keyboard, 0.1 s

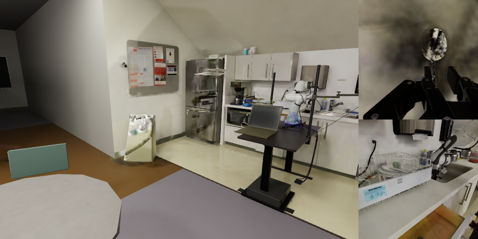R 2025 695 3125, -17 98 8, -89 -19 41, 29. Camera 587, 0 23 97, 100 0 0

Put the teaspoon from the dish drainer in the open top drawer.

> x1
